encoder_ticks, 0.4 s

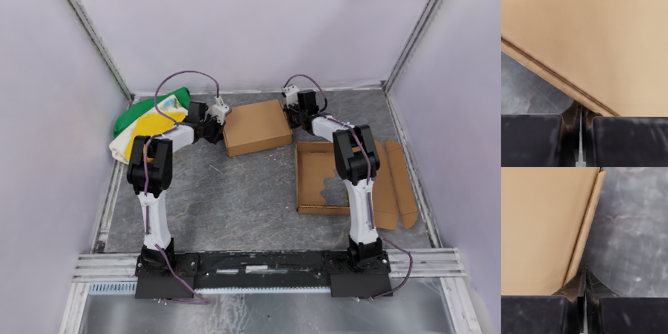R joints 15 134 94 1 -10 -11, 569 -127 37, 69 38 -61, 50 -86 3, 0. L joints -12 123 82 -7 22 22, 499 149 34, 52 -50 -70, -68 -74 2, 0. Camera -163 -2 982, 48 3 -88, -1 -100 -4
2217,3567,3116,2058,1929,1922,0,1915,3452,2976,1971,2298,2297,0

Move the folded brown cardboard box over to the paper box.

2247,3552,3128,1980,1835,1854,0,1936,3331,2779,2064,2296,2290,0
